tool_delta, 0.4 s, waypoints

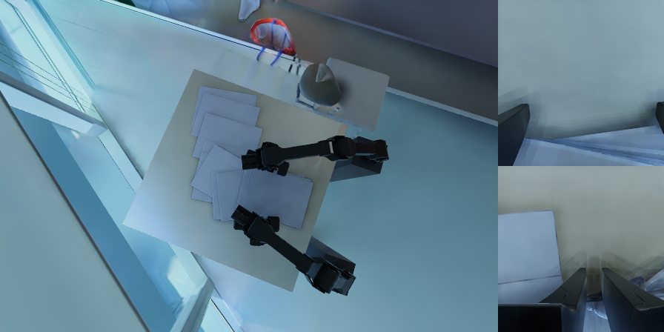R 77 1058 139, 1 100 2, 95 0 -33, 10. L 32 1057 -110, -1 100 0, -100 -1 6, 83. Camera 1070, 0 99 13, 100 0 0

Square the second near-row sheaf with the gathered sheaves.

R497511501500498499520 L496499500501500504501
